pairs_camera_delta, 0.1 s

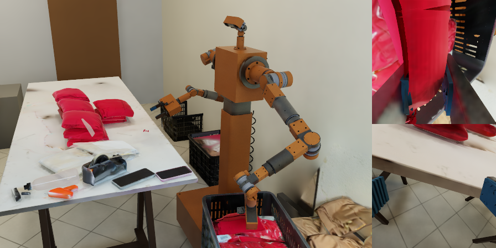R -201 -71 2315, -87 47 -16, -43 -55 72, 88. L 277 396 1547, 13 51 85, 4 -86 51, 17. Camera 739, 0 -94 -34

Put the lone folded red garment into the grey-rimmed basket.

R: position x=+0 y=+0 z=+0 | L: position x=+21 y=+55 z=-32 rotation rx=-9.5 ry=-6.1 rz=+2.1 grip=-17
